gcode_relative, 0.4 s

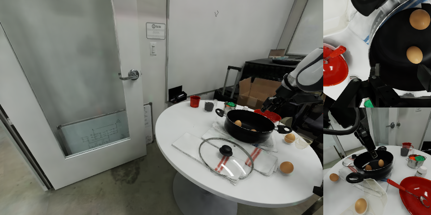R 508 -144 170, 31 -6 -95, 35 93 6, 55. Camera 338 711 516, 72 -52 -46, -58 -81 1

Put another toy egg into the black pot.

G91 G1 X-50.9 Y-24.5 Z0.3 A0.7 B0.4 C7.2 S55.5
